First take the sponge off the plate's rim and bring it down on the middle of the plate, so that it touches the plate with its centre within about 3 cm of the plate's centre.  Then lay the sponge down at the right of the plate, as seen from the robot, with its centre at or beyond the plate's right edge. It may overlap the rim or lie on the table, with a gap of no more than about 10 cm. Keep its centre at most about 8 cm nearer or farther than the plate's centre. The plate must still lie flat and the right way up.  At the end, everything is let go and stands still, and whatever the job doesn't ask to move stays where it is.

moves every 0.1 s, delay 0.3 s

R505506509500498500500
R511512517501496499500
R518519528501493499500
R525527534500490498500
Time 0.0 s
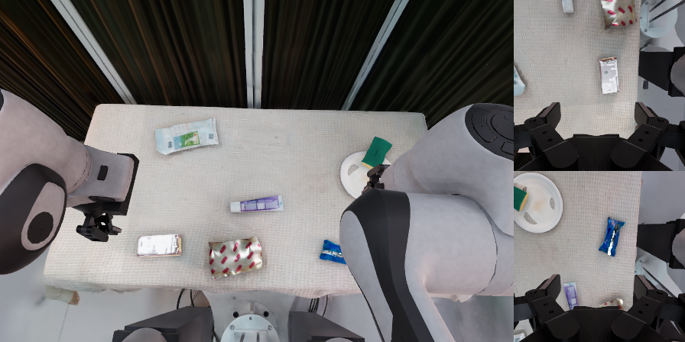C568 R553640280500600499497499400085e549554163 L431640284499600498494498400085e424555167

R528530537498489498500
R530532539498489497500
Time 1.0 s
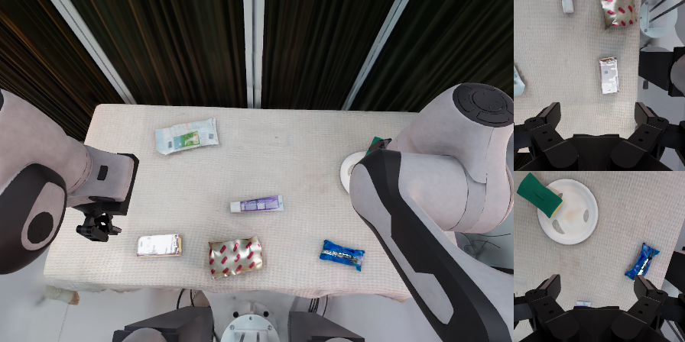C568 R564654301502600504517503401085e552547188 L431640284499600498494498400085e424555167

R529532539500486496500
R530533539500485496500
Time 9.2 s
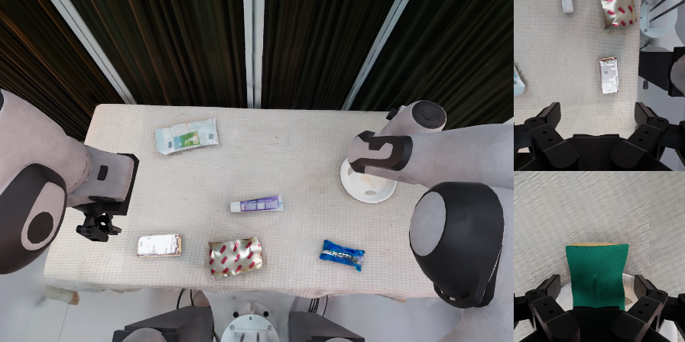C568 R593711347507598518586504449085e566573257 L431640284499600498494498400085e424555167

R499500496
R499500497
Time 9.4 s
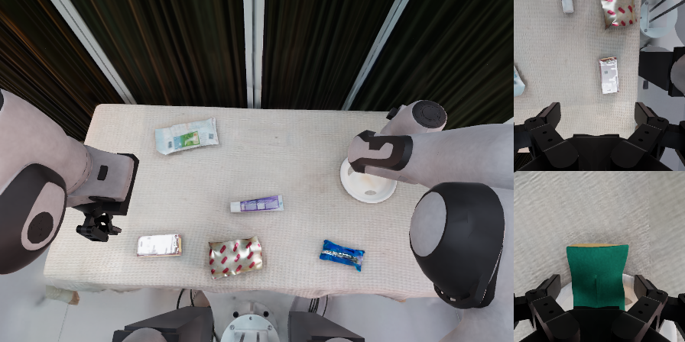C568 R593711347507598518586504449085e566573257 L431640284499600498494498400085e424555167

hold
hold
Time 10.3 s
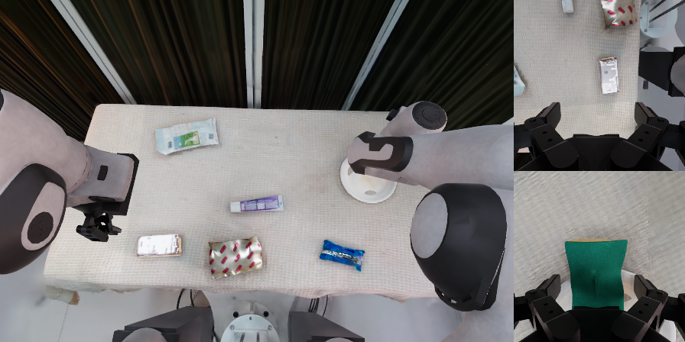C568 R593711346507598518586503449085e566572256 L431640284499600498494498400085e424555167

R500500501499500500460
R500501501500500500460
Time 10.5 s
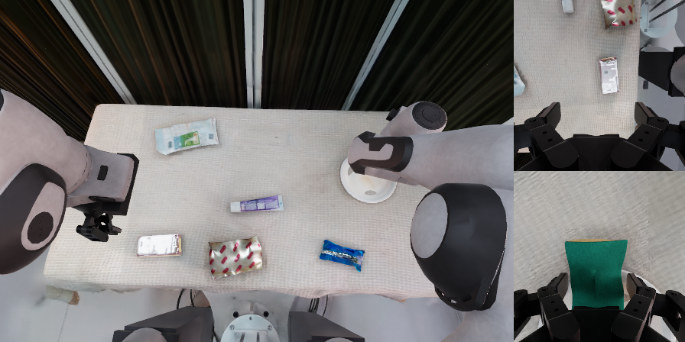C568 R593711346507598518586503449061e566572256 L431640284499600498494498400085e424555167

R500501501500500500460
R500501502500500500460
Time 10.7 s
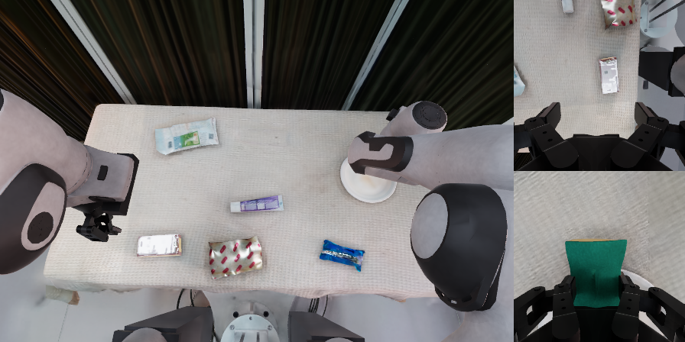C568 R593711346507598518586503449044e566572256 L431640284499600498494498400085e424555167

hold
hold
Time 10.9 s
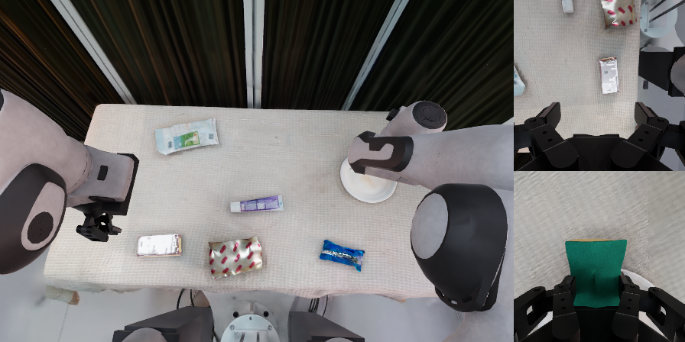C568 R593711346507598518586503449044e566572256 L431640284499600498494498400085e424555167

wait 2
R500492501
R500484501
R496473491497500501490
R492463481493500503490
R487468467490500504490
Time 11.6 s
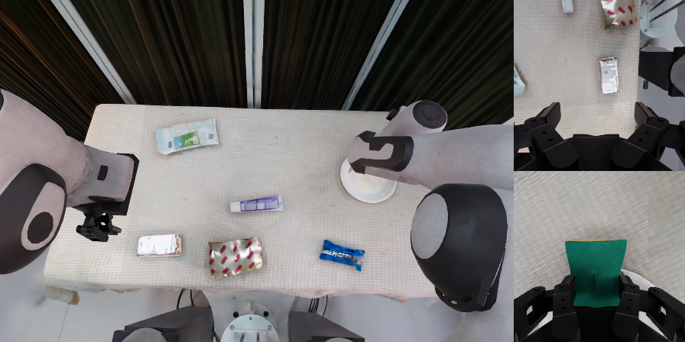C568 R593711346507598517586503449044e566572256 L431640284499600498494498400085e424555167

R484475459490500504490
R486486462493500503490
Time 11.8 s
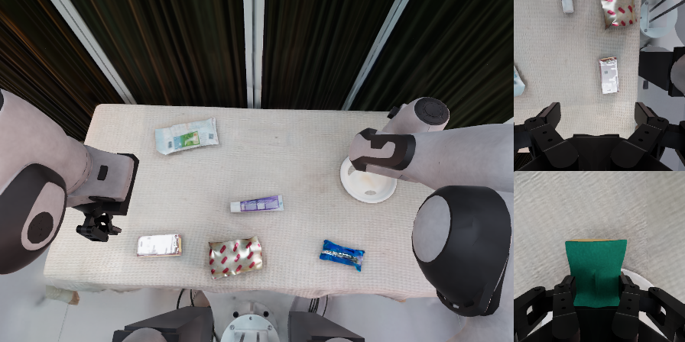C568 R593708346506599516586503449044e565570255 L431640284499600498494498400085e424555167

R487502464494501503490
R490511468495501503490
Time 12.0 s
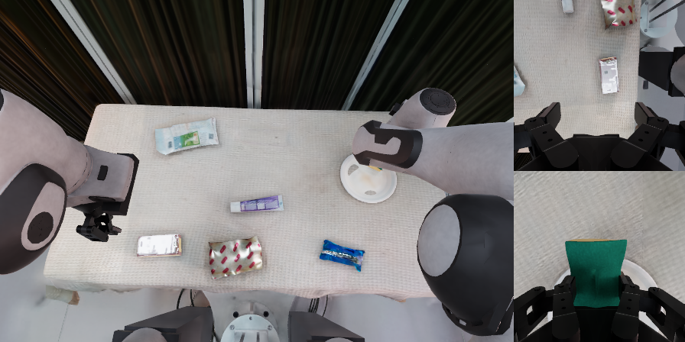C568 R591703343504599510586502449044e564567251 L431640284499600498494498400085e424555167

R491515472495501503490
R493515477496501502490
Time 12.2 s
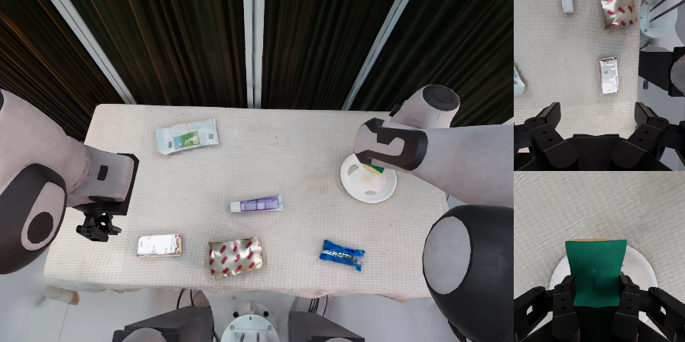C568 R589701339503600507586501449044e564565249 L431640284499600498494498400085e424555167

R495511482497500502490
R498511488
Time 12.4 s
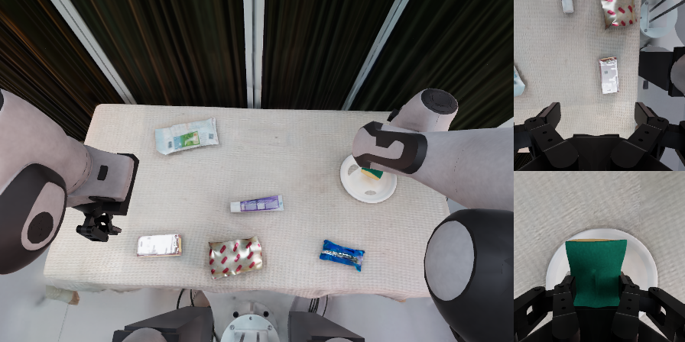C568 R587702334501600503586500449044e563564248 L431640284499600498494498400085e424555167

R499511492
R500513494
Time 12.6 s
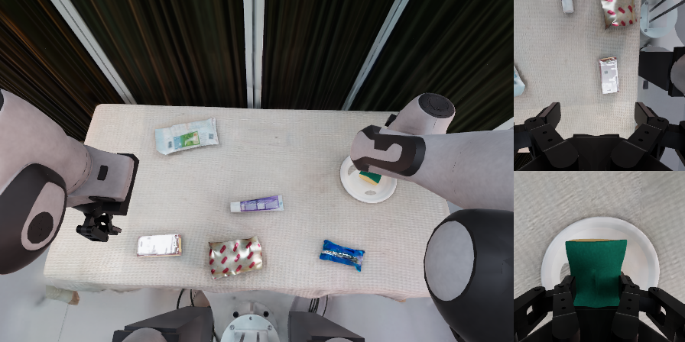C568 R586704332501600501586500449044e563564248 L431640284499600498494498400085e424555167

R500514495
R501516496
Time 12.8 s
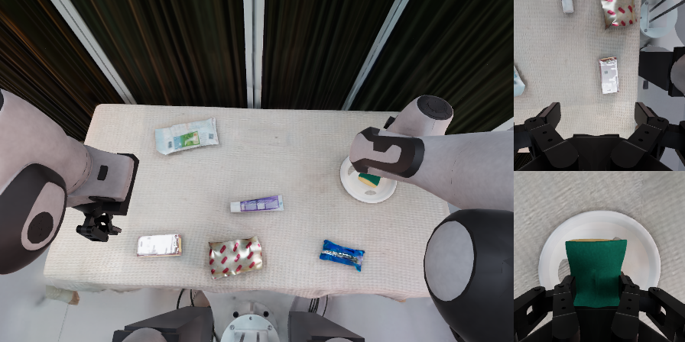C568 R586705330500600499586500449044e563564248 L431640284499600498494498400085e424555167

R501515497
R502512498
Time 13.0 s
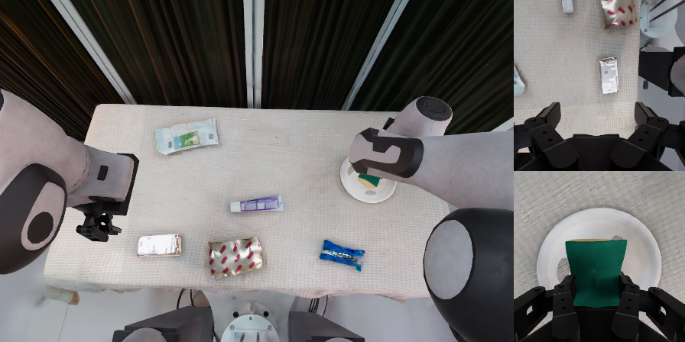C568 R586706330500600499586499449044e563564248 L431640284499600498494498400085e424555167

R502509500
R502506501
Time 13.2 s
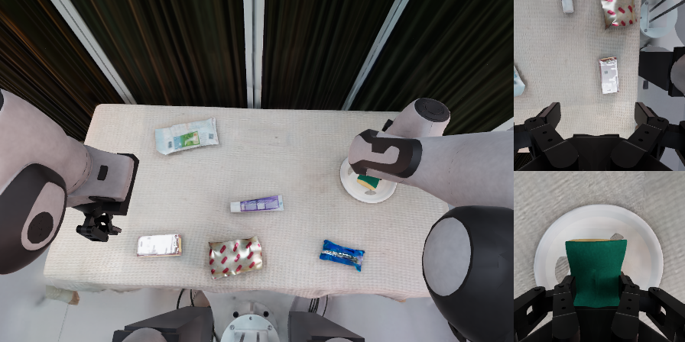C568 R585707329500600498586499449044e563565249 L431640284499600498494498400085e424555167

R502505501
R502505501
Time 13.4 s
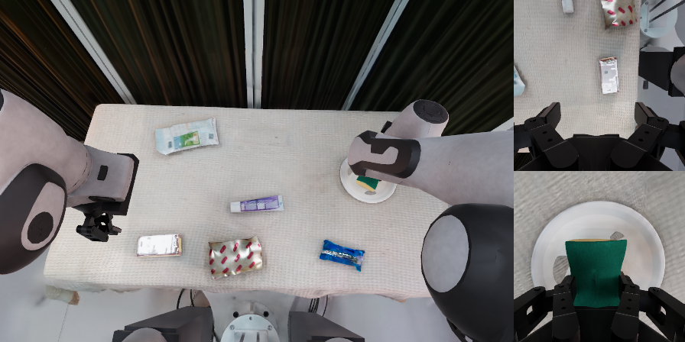C568 R585708328500600497586499449044e564565249 L431640284499600498494498400085e424555167

R503505501
R502505500
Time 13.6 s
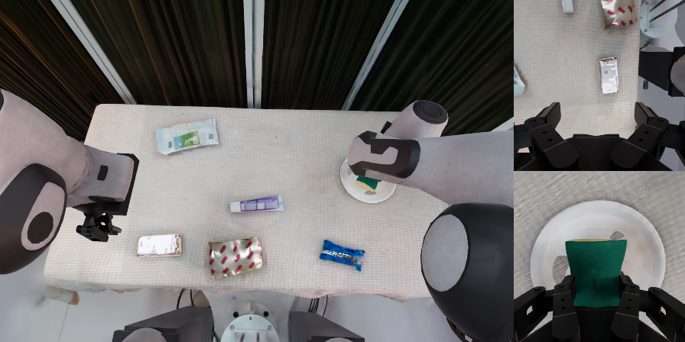C568 R585709328500600497586499449044e564565250 L431640284499600498494498400085e424555167

R502504498
R501502498
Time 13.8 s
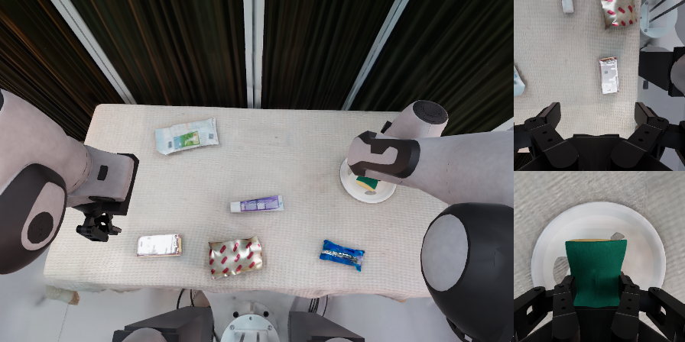C568 R585709329500600498586499449044e564565250 L431640284499600498494498400085e424555167

hold
hold
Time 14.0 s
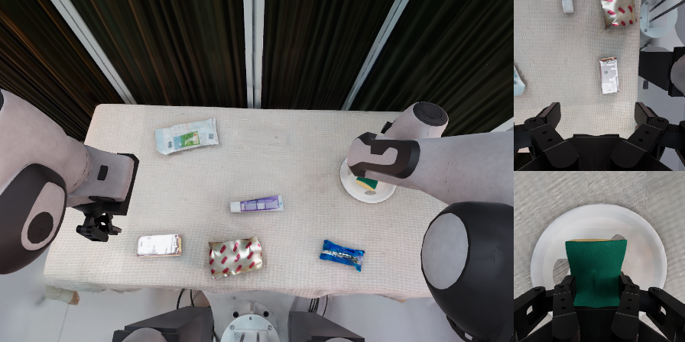C568 R585710329500600499586500449044e564566250 L431640284499600498494498400085e424555167

hold
hold
